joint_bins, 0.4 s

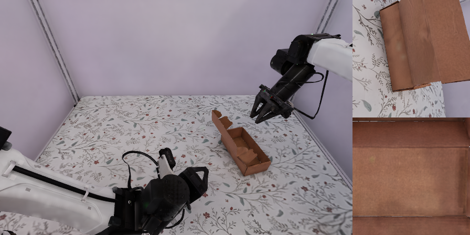R joints 11 122 119 -91 -34 83, 368 -232 194, -14 54 -83, -96 -28 -2, 26. L joints -78 106 51 32 -38 -81, 195 -45 139, 75 -59 -30, -4 -49 87, 39. Camera -91 8 578, 77 2 -64, 2 -100 -2

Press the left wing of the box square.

128 136 142 124 127 128 71 128 128 128 128 128 128 104
